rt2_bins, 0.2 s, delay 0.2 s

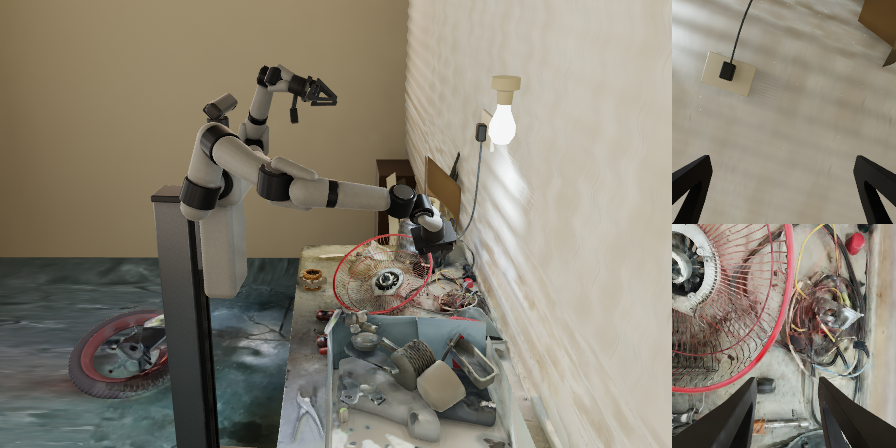R 571 -164 174, 9 49 -87, 97 15 18, 39. L 273 242 498, 93 -2 -36, -9 95 -31, 89. Camera 475 -1756 837, -9 94 -34, 100 10 0

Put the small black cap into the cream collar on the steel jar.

0 129 115 110 127 134 123 143 128 128 128 128 128 128 3
